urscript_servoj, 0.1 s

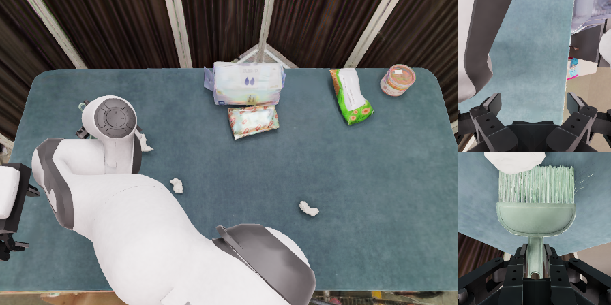R joints 56 48 -11 -85 48 169 90, 604 337 136, 41 49 -77, -78 63 -1, 20. L joints 7 -42 8 -154 6 111 53, 310 338 305, -2 -1 -100, -100 -4 2, 85. Camera 225 -22 843, 38 0 -93, 1 -100 1
servoj([0.9749, 0.8394, -0.1972, -1.4870, 0.8453, 2.9546, 1.5668]) # right
rq_move(194) # right
servoj([0.1204, -0.7292, 0.1423, -2.6808, 0.0965, 1.9368, 0.9313]) # left
rq_move(0) # left

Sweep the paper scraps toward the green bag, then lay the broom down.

servoj([0.9043, 0.6709, -0.0725, -1.7354, 0.9275, 3.0082, 1.3656]) # right
rq_move(255) # right
